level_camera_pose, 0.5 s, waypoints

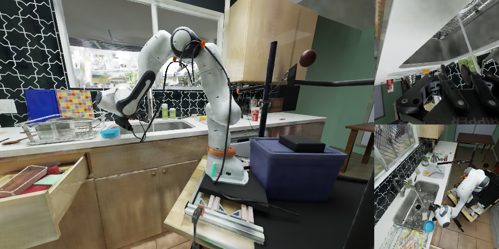R -298 180 899, 40 50 77, -81 -21 55, 36. Camera 266, 0 22 97, 100 0 0
R425545475540550577419479555036

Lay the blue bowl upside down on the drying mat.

R392545436515540591409469529036
